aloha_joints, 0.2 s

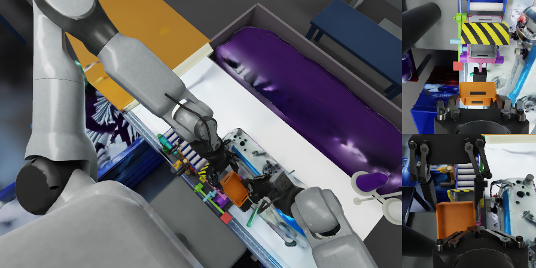R joints 19 33 -66 118 46 -41 -41, 336 -17 232, -6 52 -85, 100 8 -3, 2. L joints 123 47 -73 -128 100 -27 -10, 302 11 261, 1 -49 -87, 100 7 -3, 68. Camera 137 -34 1086, 24 25 -94, 73 -69 0
[2.144, 0.815, -1.277, -2.242, 1.751, -0.469, -0.179, 0.76, 0.331, 0.578, -1.146, 2.065, 0.809, -0.720, -0.710, 0.03]

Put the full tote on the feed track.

[2.144, 0.815, -1.277, -2.242, 1.751, -0.469, -0.179, 0.30, 0.331, 0.578, -1.146, 2.066, 0.809, -0.720, -0.710, 0.00]
